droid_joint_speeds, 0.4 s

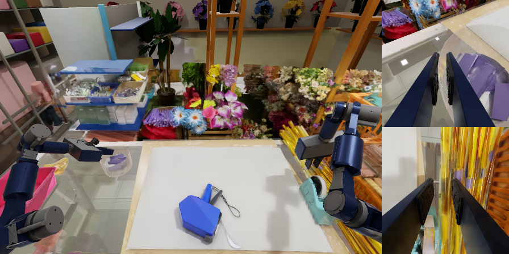R joints -45 90 119 -73 -26 98 -35, 638 -487 84, 18 -19 -97, 4 -98 20, 24. L joints -130 -87 71 -66 -31 77 52, 732 396 77, 60 -48 -65, -58 -81 7, 8. Torso joints 646. Base. Camera 111 1 659, 81 2 -58, 1 -100 -2

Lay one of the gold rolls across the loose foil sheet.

[-0.02, -0.01, 0.01, 0.05, 0.01, -0.06, 0.01, 0.72, 0.00, 0.00, 0.00, 0.05, -0.01, -0.05, 0.03, 1.00, 0.000, 0.000, 0.000, 0.000]
